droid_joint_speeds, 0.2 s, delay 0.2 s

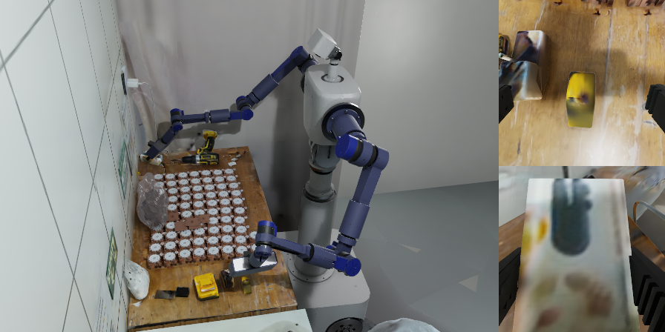R joints -44 92 84 -43 -23 58 44, 808 -359 34, 55 -32 -77, -51 -86 -1, 51. L joints 64 61 -96 -92 -61 111 70, 402 539 95, 12 -52 -85, -98 -17 -4, 81. Camera 515 1619 1291, -9 -82 -56, -99 11 0

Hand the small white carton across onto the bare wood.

[-0.18, -0.02, -0.07, -0.90, 0.13, 0.68, -0.23, 0.88, 0.00, 0.00, 0.00, 0.00, 0.00, 0.00, 0.00, 0.00]
